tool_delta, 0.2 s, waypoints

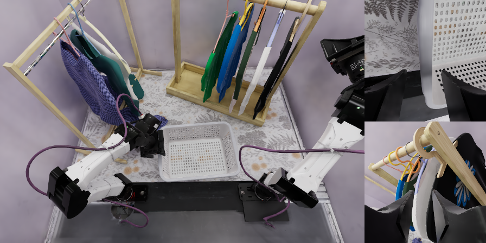R 406 379 477, -1 -8 100, 76 65 6, 29. L -123 828 336, 23 94 25, 97 -25 6, 54. Camera 943, -2 86 52, 100 2 0

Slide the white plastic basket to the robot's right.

R500500500500500500501 L503510515497502498494
